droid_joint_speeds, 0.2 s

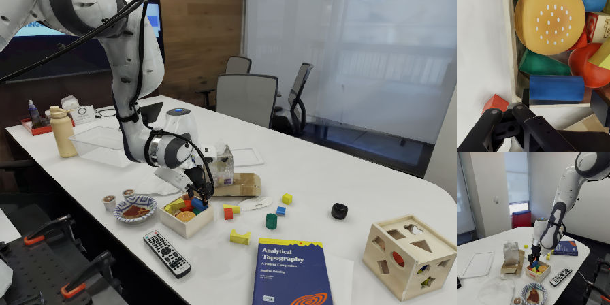R joints -7 48 4 -118 -19 176 14, 596 9 73, 18 3 -98, 1 100 4, 67. Camera 35 -599 642, 69 58 -43, 64 -77 -1

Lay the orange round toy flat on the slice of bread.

[-0.16, -0.24, 0.15, -0.12, -0.09, -0.22, -0.26, 0.23]
